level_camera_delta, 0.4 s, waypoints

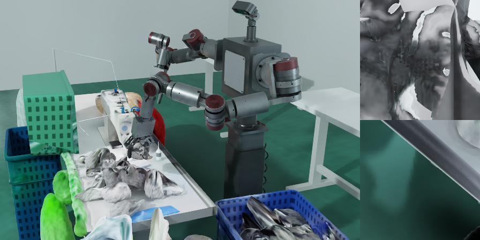R -164 722 2290, -25 96 -9, -85 -17 50, 82. L -186 759 1647, -22 93 30, 85 3 53, 61. Camera 883, 0 34 94, 100 0 0

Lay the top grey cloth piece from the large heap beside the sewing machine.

R500500500500500500500 L518508552501499500494
